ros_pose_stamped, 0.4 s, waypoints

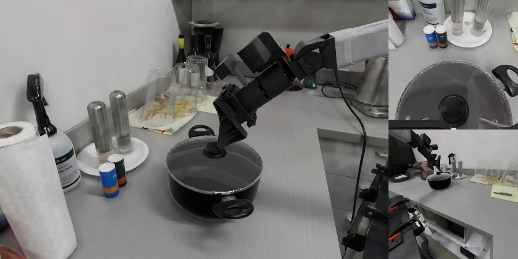R 543 25 180, 72 3 -69, 4 -100 -1, 73. Camera 451 533 475, 28 -83 -48, -95 -33 1
pose: {position: {x: 0.5426, y: 0.0247, z: 0.1803}, orientation: {x: -0.919, y: -0.017, z: -0.393, w: 0.010}}
gripper: {position: 0.0730}

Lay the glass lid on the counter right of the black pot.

pose: {position: {x: 0.5660, y: 0.0271, z: 0.1533}, orientation: {x: -0.921, y: -0.020, z: -0.388, w: 0.011}}
